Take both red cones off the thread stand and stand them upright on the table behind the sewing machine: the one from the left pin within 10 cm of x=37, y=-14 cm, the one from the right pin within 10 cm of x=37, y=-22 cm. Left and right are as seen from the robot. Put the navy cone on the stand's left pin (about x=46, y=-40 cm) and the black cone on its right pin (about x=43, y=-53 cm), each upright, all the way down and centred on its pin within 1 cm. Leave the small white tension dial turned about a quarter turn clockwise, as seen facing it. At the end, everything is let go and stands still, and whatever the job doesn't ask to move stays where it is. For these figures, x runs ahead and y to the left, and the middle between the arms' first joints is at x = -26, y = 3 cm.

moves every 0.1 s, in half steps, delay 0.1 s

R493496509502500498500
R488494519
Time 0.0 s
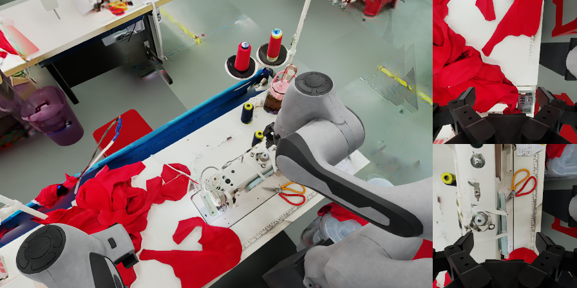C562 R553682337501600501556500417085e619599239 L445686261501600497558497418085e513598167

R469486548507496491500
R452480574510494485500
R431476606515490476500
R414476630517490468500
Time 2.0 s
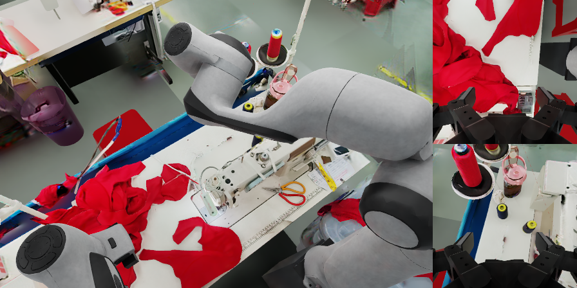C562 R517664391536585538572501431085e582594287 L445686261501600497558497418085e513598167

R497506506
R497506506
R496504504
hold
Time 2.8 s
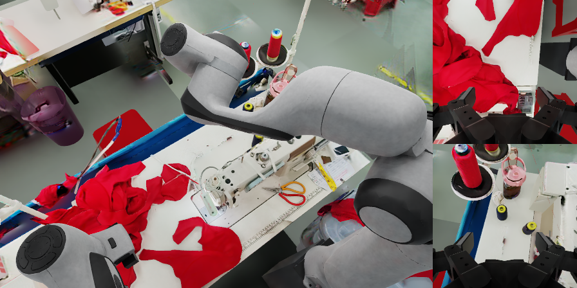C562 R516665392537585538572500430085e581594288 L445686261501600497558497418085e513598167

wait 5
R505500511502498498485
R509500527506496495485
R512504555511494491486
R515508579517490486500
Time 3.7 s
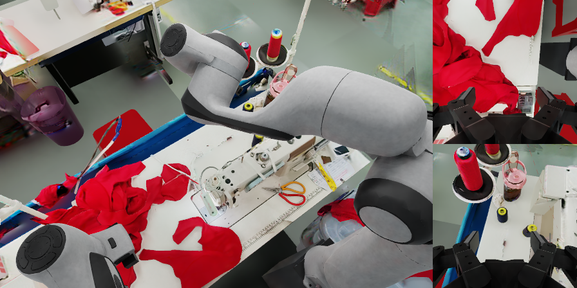C562 R518663395539582541572500431070e581595289 L445686261501600497558497418085e513598167

R509514578515490488500
R506520588517490488500
R505518596519488486500
R499516581517490488500
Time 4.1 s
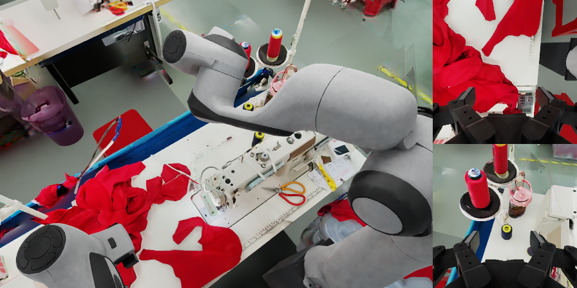C562 R521664406544574551576500435070e579596292 L445686261501600497558497418085e513598167

R501518582517490488500
R504518588517488488500
R503516584515490490500
R510522587513490493500
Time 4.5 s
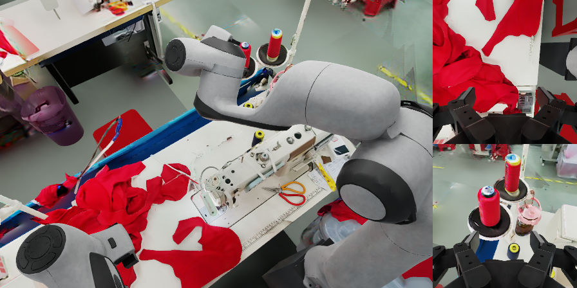C562 R523665417547565560579499439070e577598297 L445686261501600497558497418085e513598167

R512526593511492493500
R514526587510492495500
R515534585506494497500
R517540581
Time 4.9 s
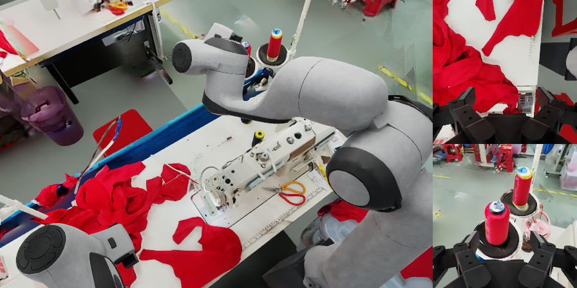C562 R527668428548560565581499441070e576601302 L445686261501600497558497418085e513598167

R520546574
R522550570
R518544558
R511536547
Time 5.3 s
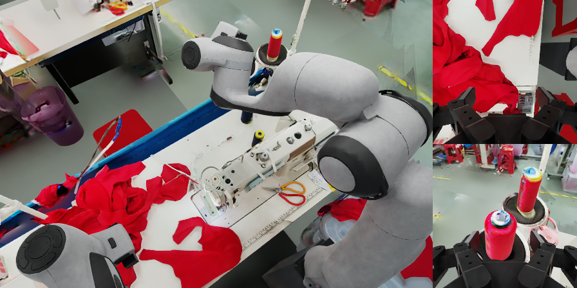C562 R532674437548559565581499441070e575604307 L445686261501600497558497418085e513598167

R502522532
R494512521
R490506515
R489504513
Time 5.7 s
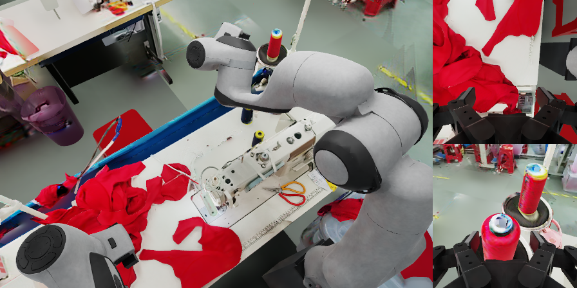C562 R533676440548559565581499441070e575605310 L445686261501600497558497418085e513598167

R489504513
R491506511
R493506511
R495506509
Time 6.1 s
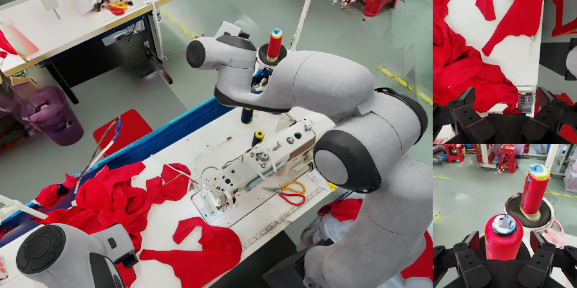C562 R532676440547560565581500442070e575605310 L445686261501600497558497418085e513598167

R497504506502500498460
R498502502502500498460
R498500498502500498460
R498498496500500500460
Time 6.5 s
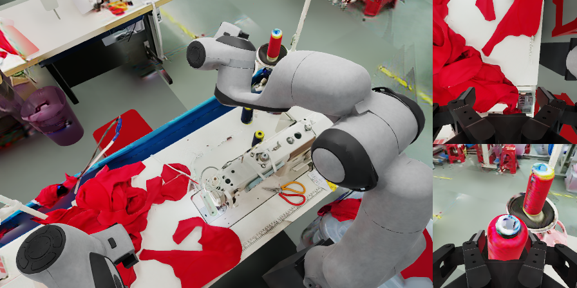C562 R532677442547559566582500442046e574606311 L445686261501600497558497418085e513598167

R500496496500500500460
R502496496500502500460
R502496498500502500460
R504498498
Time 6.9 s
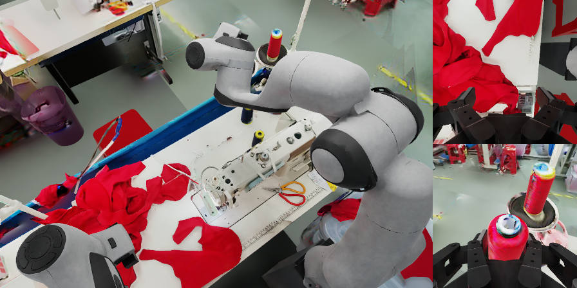C562 R532677442547559566582500442046e574606311 L445686261501600497558497418085e513598167

R504498498
R502498498
R502498496
R502488496
R502476496
R502462496
R502450496
R501434492
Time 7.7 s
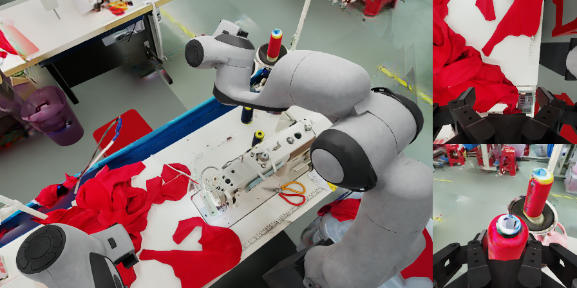C562 R532673442547558567581501441046e574606310 L445686261501600497558497418085e513598167

R503422490
R503402488494496499490
R502388486494496499490
R502392486492496499490
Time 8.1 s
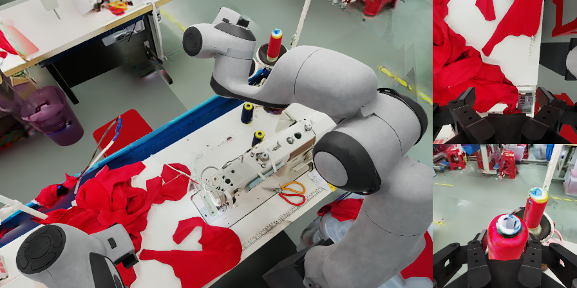C562 R532661443548557567581502441046e575604308 L445686261501600497558497418085e513598167

R502402484492498499490
R500430486492498499490
R499454488492496501490
R499482490492496501490
